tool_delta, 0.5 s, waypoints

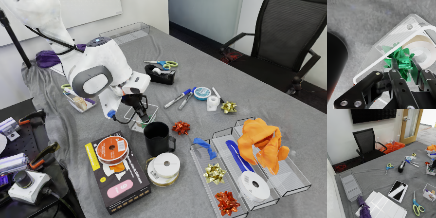R -98 570 572, 28 96 5, -38 6 92, 24. Camera 609, -4 67 74, 100 5 0

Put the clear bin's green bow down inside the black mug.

R491497457500500500476
